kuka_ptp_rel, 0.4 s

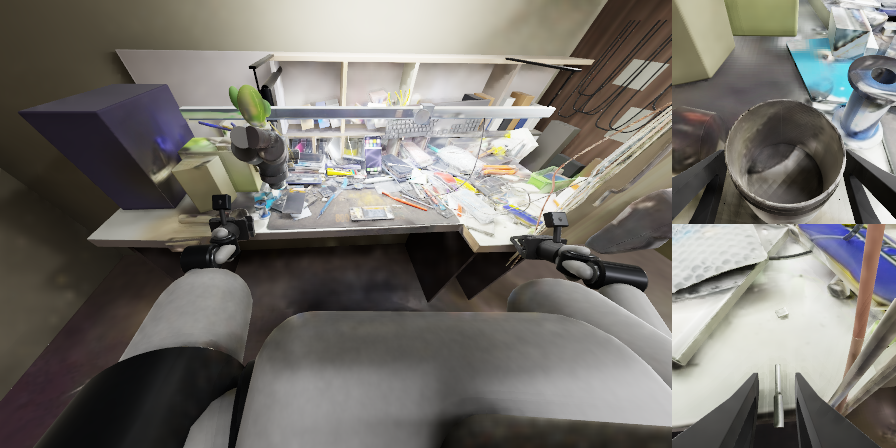R joints 30 52 47 -107 44 34 -27, 457 -554 10, 84 -3 -54, -4 -100 1, 23. L joints 27 30 29 -134 34 41 -1, 510 375 31, 90 10 -41, 11 -99 0, 73. Torso joints 697. Base. Camera 63 58 489, 69 -1 -72, 0 -100 2

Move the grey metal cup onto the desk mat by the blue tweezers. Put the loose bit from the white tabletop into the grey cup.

R: PTP_REL {A1 -0.34, A2 -0.09, A3 -0.77, A4 0.54, A5 -0.37, A6 -1.00, A7 0.05}
R: GRIP(23.1)
L: PTP_REL {A1 -0.23, A2 -0.70, A3 0.00, A4 0.00, A5 -1.64, A6 0.00, A7 -0.38}
L: GRIP(73.3)
